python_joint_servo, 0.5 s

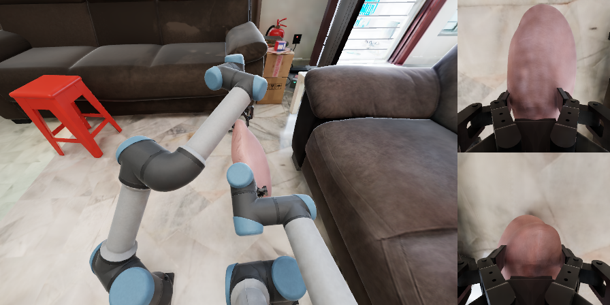R joints -179 -127 138 -115 -105 177, 282 -174 238, 23 -25 -94, 0 97 -26, 64. L joints -220 -50 33 -66 -103 -35, 599 -153 381, -22 -10 -97, -7 -99 11, 54. Camera -70 -55 914, 68 -4 -74, -7 -100 -1
right.servo_j([-3.118, -2.210, 2.413, -2.009, -1.830, 3.098])
right.gripper.move(0.064)
left.servo_j([-3.839, -0.879, 0.578, -1.156, -1.790, -0.610])
left.gripper.move(0.054)

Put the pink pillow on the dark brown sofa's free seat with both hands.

right.servo_j([-3.132, -2.227, 2.414, -1.993, -1.819, 3.086])
right.gripper.move(0.024)
left.servo_j([-3.839, -0.879, 0.578, -1.156, -1.793, -0.611])
left.gripper.move(0.020)
